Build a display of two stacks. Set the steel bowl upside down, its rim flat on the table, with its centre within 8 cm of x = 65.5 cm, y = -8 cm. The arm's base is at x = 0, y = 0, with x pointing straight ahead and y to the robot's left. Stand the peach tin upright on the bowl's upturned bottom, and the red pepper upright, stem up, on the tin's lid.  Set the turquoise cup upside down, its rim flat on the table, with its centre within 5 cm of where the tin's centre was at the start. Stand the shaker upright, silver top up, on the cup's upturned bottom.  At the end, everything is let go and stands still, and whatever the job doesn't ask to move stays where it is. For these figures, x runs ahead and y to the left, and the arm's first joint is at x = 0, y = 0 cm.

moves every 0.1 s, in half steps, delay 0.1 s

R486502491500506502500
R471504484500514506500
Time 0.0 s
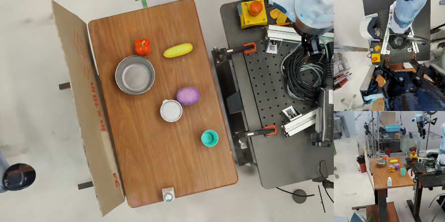C586 R581716309522598501515498401087e683622310

R444516469504532508500
R420526454508548508500
R395546440512566507500
R377560433512578505500
R362576431512588505500
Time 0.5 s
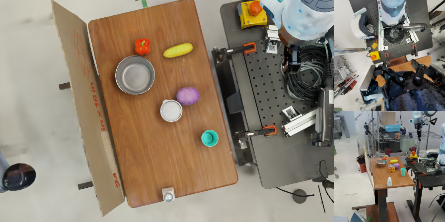C586 R571721303515599500490501401087e674618308

R354586430512596505500
R350596428510600505500
R350600426508600504500
R348604428508600506500
R348604430508598506500
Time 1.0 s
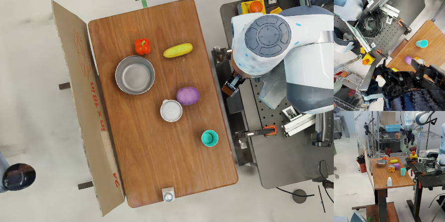C586 R547736289508600500436506424087e644611302

R348606428506598506500
R346606428504598508500
R348602428502596508500
R352598428502594508500
R371580437500580508500
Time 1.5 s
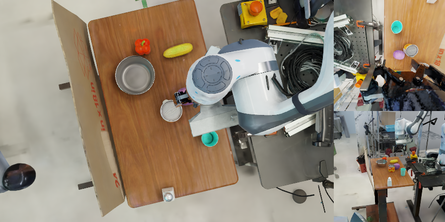C586 R522754276502600500403502476087e611616299

R389566448500566508500
R422544466502548504500
R447528481502536500500
R466512490502522500500
R478502497502512500500
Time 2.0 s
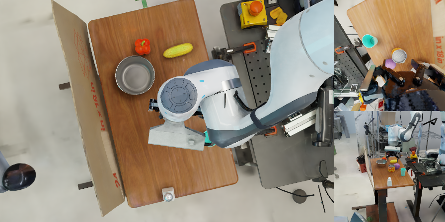C586 R507766268500600498401500511087e594625296

R486496501504506500500
R492494502
R494494502
R496496502
R496496502
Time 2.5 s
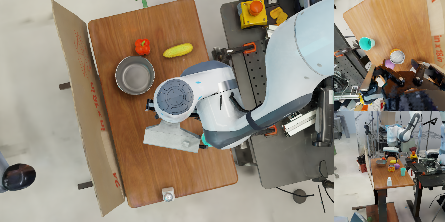C586 R505766267500600499401500515087e593626295

hold
hold
hold
hold
hold
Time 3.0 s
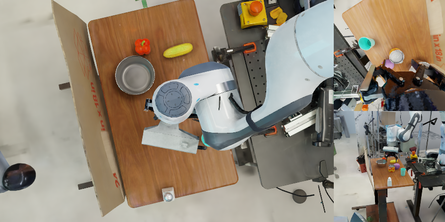C586 R505765268500600500401500515087e593626295

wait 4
R496506500498500502500
R492510500498500504500
R492530500
R492548502
R490566501
R490580501
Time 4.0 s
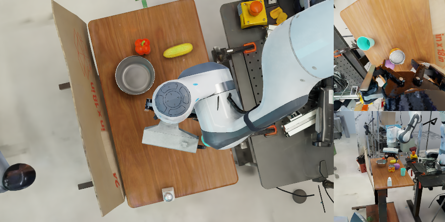C586 R505769268500600500401500515087e591628294

R490576499
R488568497
R492550498
R496534498498500502500
R496518498
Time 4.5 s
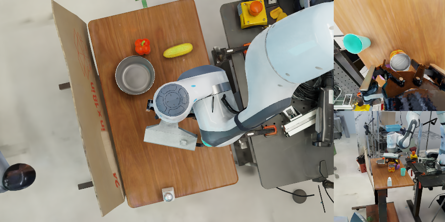C586 R506782269501600500401501515087e584634293

R492506498
R492500498
R492498498
R494500498
R496500498
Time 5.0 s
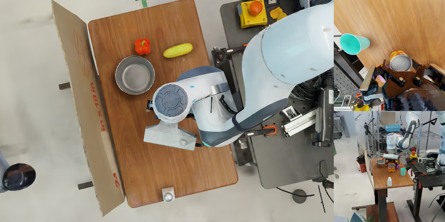C586 R506783269502600500401502515087e583635293

R496500498
hold
hold
hold
R504502500
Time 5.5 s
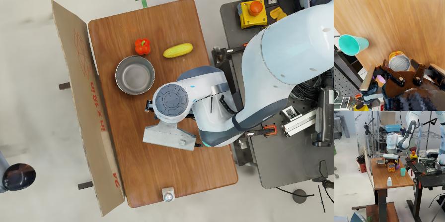C586 R505783268500600499401500515087e583635293

R504500500
R504500500
hold
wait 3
R500496500500500500460
R500496500500500500460
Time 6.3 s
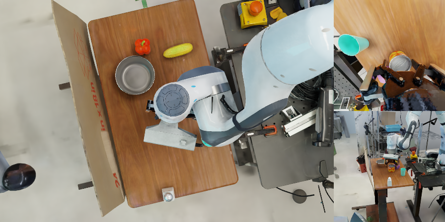C586 R505783268500600499401500515086e583635293

R500496500500500500460
R500496500500500500460
R502496500500500500460
R502496500500500500460
R506492498500500498460
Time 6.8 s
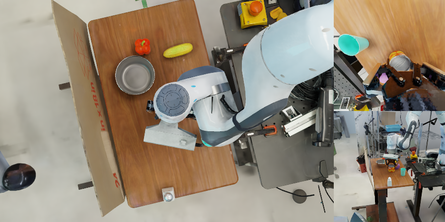C586 R505783268500600499401500515065e583635293

R510490499502500496490
R515478475
R523468451
R533460412
R540458380
R546466354
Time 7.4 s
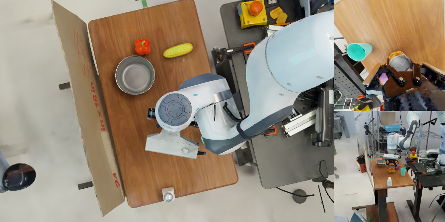C586 R506781261500600499401500514065e585634290

R548478342504502496490
R538496360
R528512379502502498490
R506526416500504500490
R491536441500504502490
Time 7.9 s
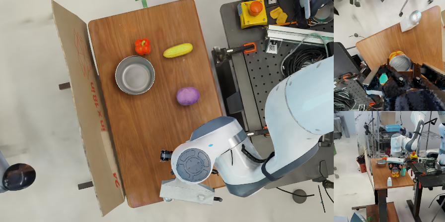C586 R515777233499600499401499513065e589633280

R484538467
R481536481
R488530491502506500490
R492524496502506498490
R492518496
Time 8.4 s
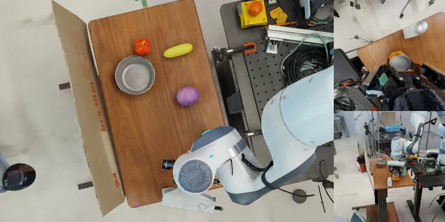C586 R516781228499600499401500514065e587636276

R492514494
R490510493
R490510493
R490510493
R490510493
R490510493
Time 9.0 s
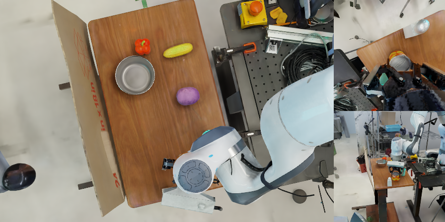C586 R516782228500600499401500515065e587637276

R492508496
R496506498
hold
hold
R502500504
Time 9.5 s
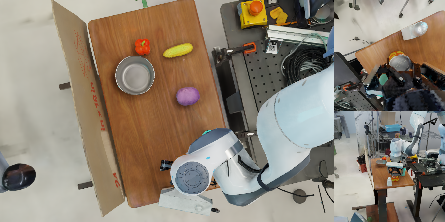C586 R515783227499600498401500516065e586638276

R504500504
R504500504
R504500504
R502500504
R502500504
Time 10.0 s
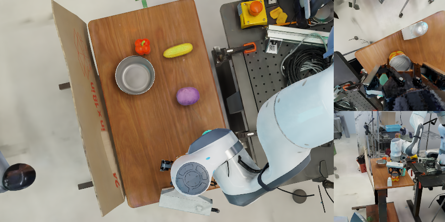C586 R515783227499600499401500516065e586638275

hold
hold
hold
R502498502500500500523
R502498502500500500523
R502498502500500500523
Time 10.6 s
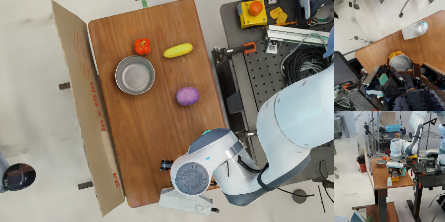C586 R515784228500600499401500516068e586638276

R502496500500500500516
R506490500500500498507
R510486503
R506458504498498496500
R502432504496496496500
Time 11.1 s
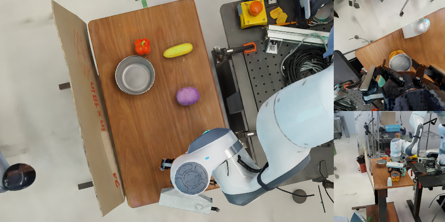C586 R516784229501600500401501516087e586637276

R485396521490482493500
R470372536486468491500
R444370571488452495500
R423380596494440500500
R408412617508434506500
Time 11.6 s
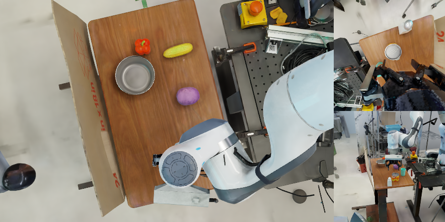C586 R509767236503600499400503500087e589632282

R399442625521430513500
R387472620543428524500
R380492612556428533500
R388512604572434534500
R397528597582442532500
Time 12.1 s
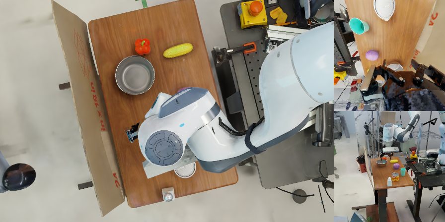C586 R489757264486596523409497459087e590630286

R407538583588454533500
R410540571590460533500
R423536554581470528500
R432528538569478524500
R447524517545486516500
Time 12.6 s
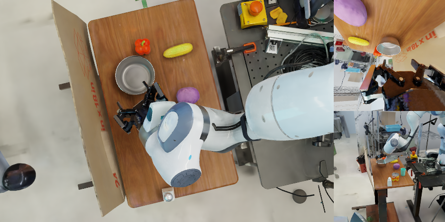C586 R475761282458565563423510437087e586640273

R460522502528490509500
R474516497514494505500
R482510495506496502500
R490508495
R496508496
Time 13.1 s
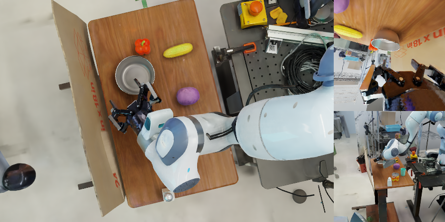C586 R469763284451551570425515436087e583648265

R498512494
R500514494
R500512494
R500510494
R500508496
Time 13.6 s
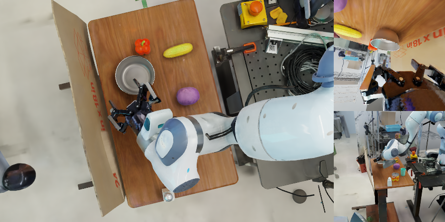C586 R469764284450551570425516436087e583649265

R500504498
hold
hold
hold
R498510498498498498460
R494518496496496498460
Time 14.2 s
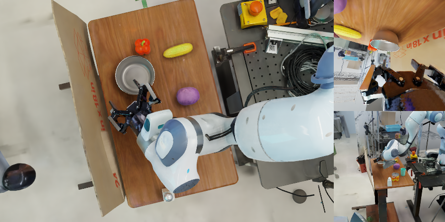C586 R469764284450551570425516435086e583649264

R490534503498496498460
R483548511498496498460
R479558519498498498469
R477564523498498500478
R477558521498498500487
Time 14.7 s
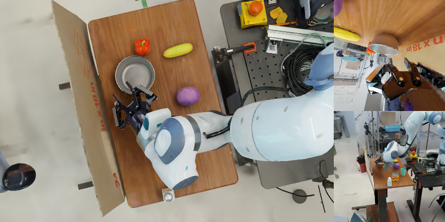C586 R468770285450551570427517434042e581653264

R479550517
R483534515498502502500
R489522515
R491512510
R494506508
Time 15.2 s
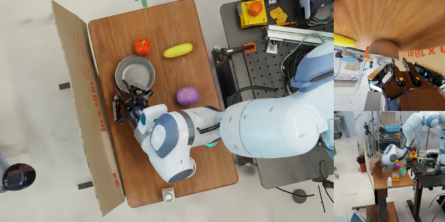C586 R466777288450551570427518435034e577658264

R494502504
R496502504
R496502504
R498504504
R498502504
hold
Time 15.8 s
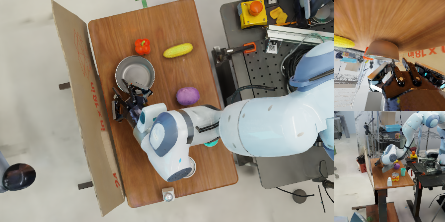C586 R466777289450551570426517435034e577659264

hold
hold
hold
hold
R500500498500502500466
R500500498500502500466
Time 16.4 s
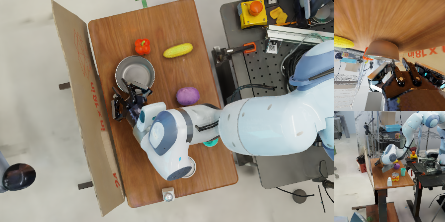C586 R465778289450552570426517435032e577659265

R500498498500502500469
R502498500500502500479
R502498500500502500488
R502498500500502500494
R504494504502502500494
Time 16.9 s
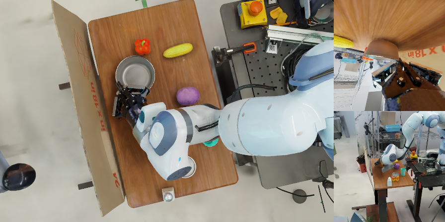C586 R465777289450552570426516435006e577659265

R506488508504504500494
R512478509511500487494
R516466507517498475494
R526460503531488450494
R536456500540480426494
R546460496547470402494
R552464497550466387494
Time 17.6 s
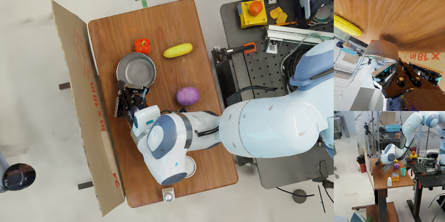C586 R468774289457551575438543435006e577658265

R552468499548464380494
R542476500535472406494
R542478500534470398494
R546480502534468386494
R552482501537464370494
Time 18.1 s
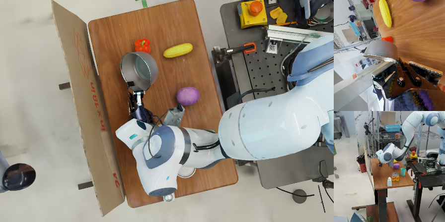C586 R475771289474551582493583445006e576658267

R550486497536462360494
R550492495532462355494
R548500493526462351494
R546504492522464349494
R542508492516468353494
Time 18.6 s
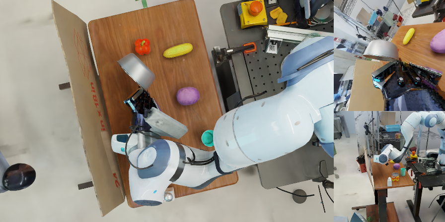C586 R485768288496545589571564471006e574663267

R540512492512472356494
R530522494506480380494
R524530493503488404494
R516534495500494434494
R512532495498498456494
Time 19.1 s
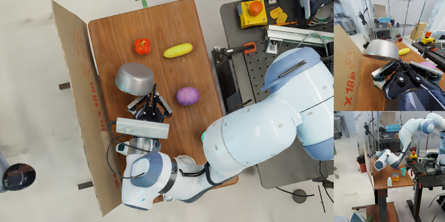C586 R492772288512535593599496489006e570676266

R508524494497500474494
R506516494497502484494
R500506494499502490494
R498498494498502494494
R498498496
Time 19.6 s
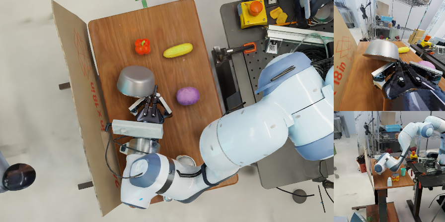C586 R493777287514533593598484491006e569683265

R500498496
R502498496
R502498496
R502498496
R502498498
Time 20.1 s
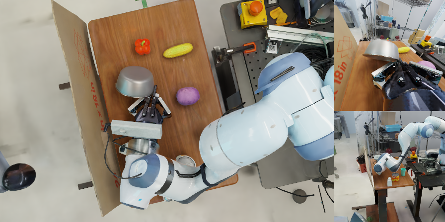C586 R492777287514534593598483491006e569684265

R504498498
hold
hold
hold
hold
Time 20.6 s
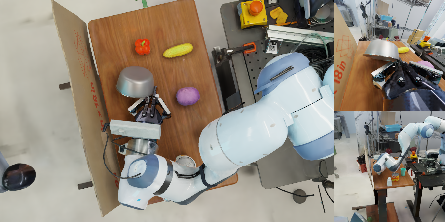C586 R492777287515534593598481491006e569685265

hold
R500500500500500500540
R500498500500500500540
R498506498498500504540
R494512494494498506540
R495518490489502511540
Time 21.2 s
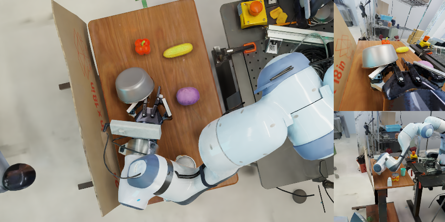C586 R493777286516534593598481490030e569685266

R495526488485504517538
R495530486481506523529
R495532486477508527520
R497528480474510529511
R499522478472510529500
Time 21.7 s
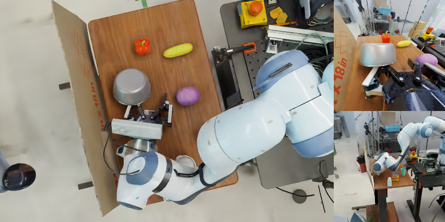C586 R492783284516544589599488489071e568684267

R502512468473510525500
R504504458471508522500
R507498448469506518500
R507496442467504516500
R509490440467502512500
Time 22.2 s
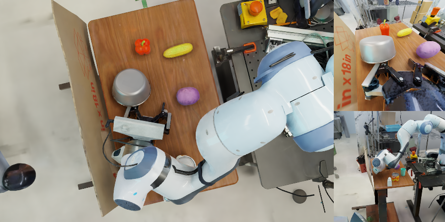C586 R490787276515560579599497484072e568679270

R509486440469502512500
R513472439471502510500
R515462439473502511500
R532448426467504514500
R547438414459508518500
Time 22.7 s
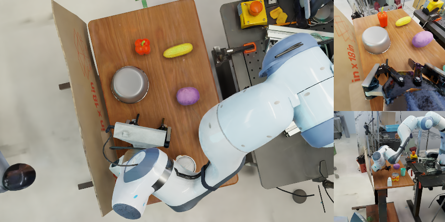C586 R490785263513574566599497484072e569670273

R573428400445512521500
R594422393435516523500
R614426394429520524500
R628432399427522524500
R622450424437520519500
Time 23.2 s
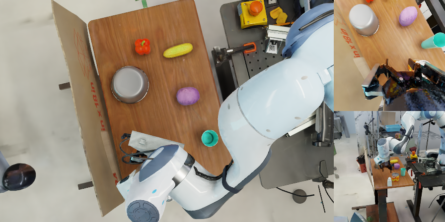C586 R498775238507595530597500476072e575650280

R613464446449518515500
R591480477467514510500
R570490494480510507500
R550492507490506505500
R534492510494504506500
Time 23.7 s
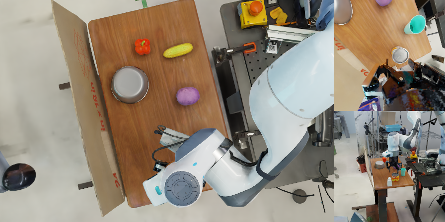C586 R512771226503600502595498469072e583636288

R523490511498504506500
R517490511498504506500
R516488509500504504500
R516488509500504504500
R515490511
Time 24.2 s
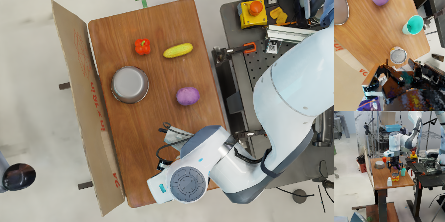C586 R513771226502600500595498468072e584635289

R516494509
R510500509
R504502504
R500504502
R496504500
